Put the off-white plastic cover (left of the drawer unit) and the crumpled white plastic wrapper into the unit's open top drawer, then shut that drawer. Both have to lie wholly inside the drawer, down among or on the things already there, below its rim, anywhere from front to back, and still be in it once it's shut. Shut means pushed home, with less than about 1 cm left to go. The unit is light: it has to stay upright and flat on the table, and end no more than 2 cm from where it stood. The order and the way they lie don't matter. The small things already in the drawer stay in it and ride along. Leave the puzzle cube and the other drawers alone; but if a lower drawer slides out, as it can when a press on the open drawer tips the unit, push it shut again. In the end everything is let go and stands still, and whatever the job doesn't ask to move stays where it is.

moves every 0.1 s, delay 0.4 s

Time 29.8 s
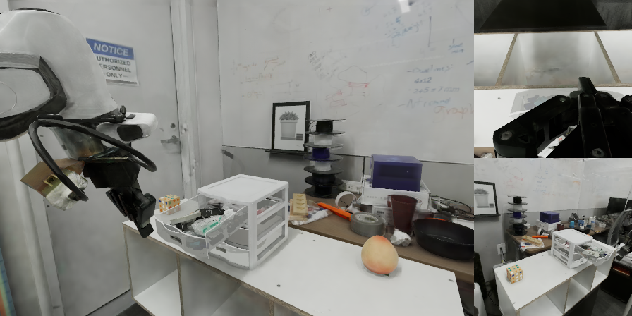C511 R458556350519595525421499561000e399414273

R525506522
R528504528
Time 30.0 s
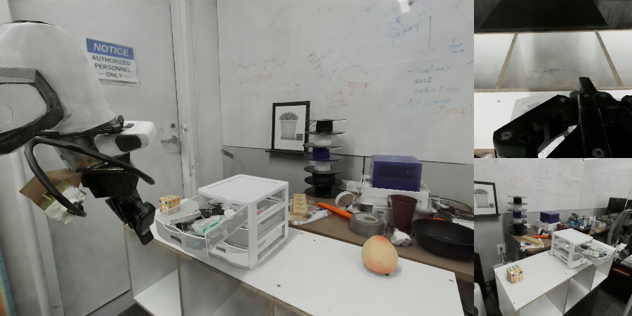C511 R458559350520595526421500561000e402415276

R531503532
R534504537
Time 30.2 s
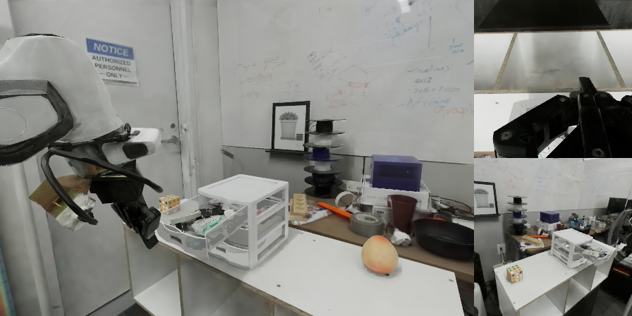C511 R460561352520595526421500561000e405416280

R537503541
R537504543
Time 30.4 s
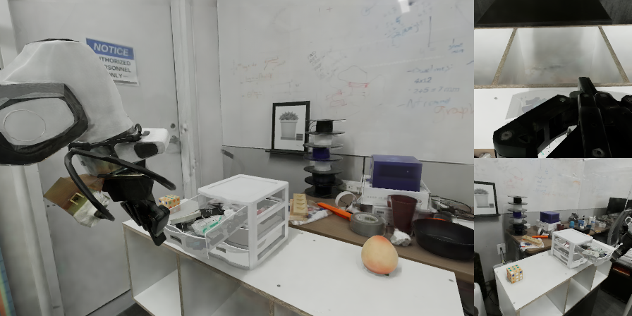C511 R463561355520594526421500561000e407416283

R535504541
R529505533
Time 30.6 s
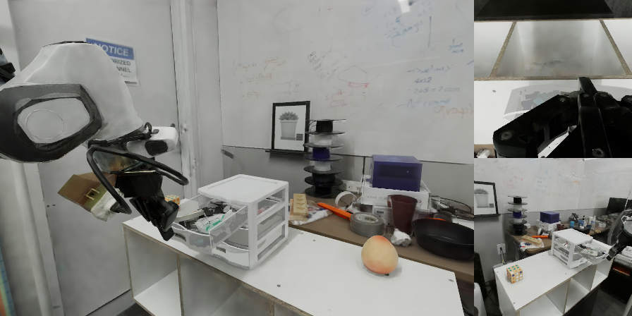C511 R466561359521594527421500561000e408417285

R525506528
R521506524
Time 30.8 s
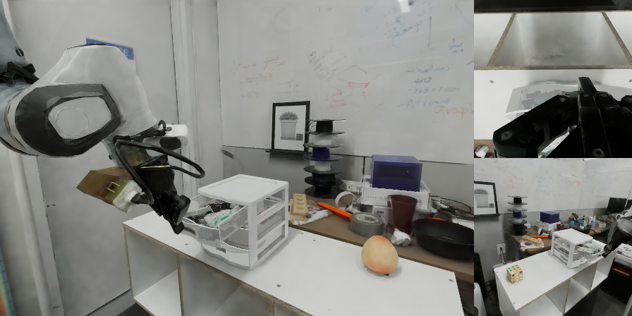C511 R470560364521594527420501560000e411418288

R519506521
R517506519
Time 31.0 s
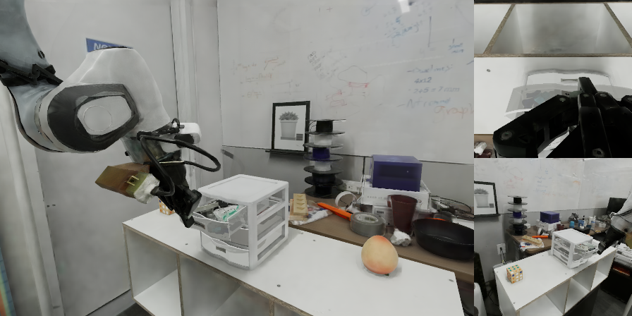C511 R474560370521594527420501560000e413420291

R514505516
R511506512
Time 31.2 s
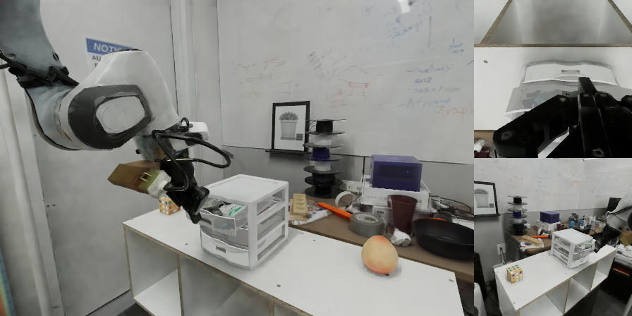C511 R477560374521594527420501560000e414421293

R510505510
R510505510
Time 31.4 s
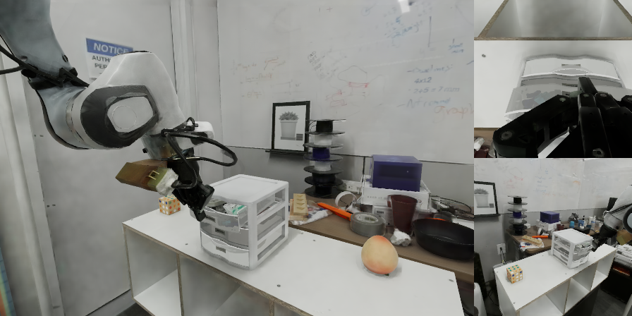C511 R479560376521594526420501560000e416422295

R510505511
R511505512
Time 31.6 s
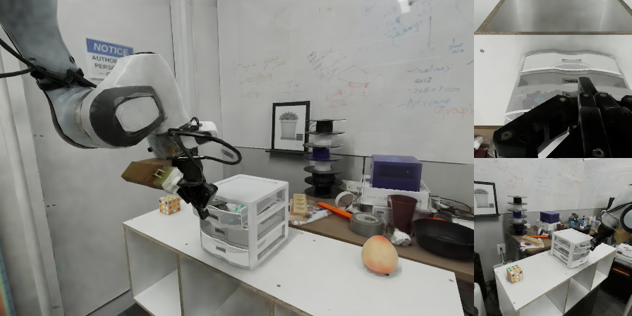C511 R481560378521594526420501560000e416423296

R509505510
R507505507
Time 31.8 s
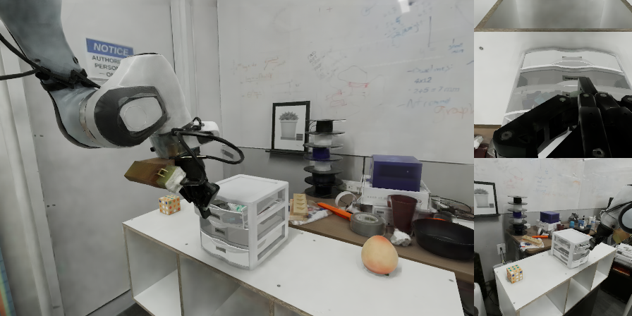C511 R481560379521594526420501560000e417423297

R506505505
R504505504
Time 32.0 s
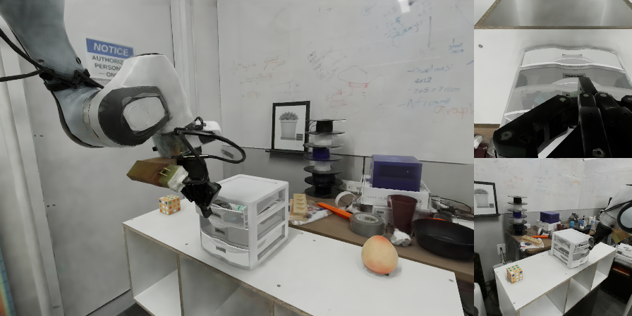C511 R482560380521594526420501560000e417424297

R504505503
R504505503
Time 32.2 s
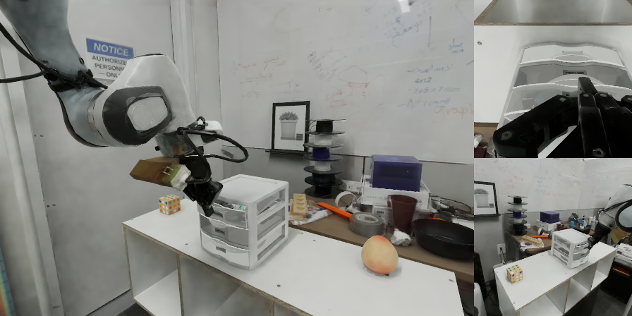C511 R483559381521594526420501560000e418424298

R504505503
R503504502
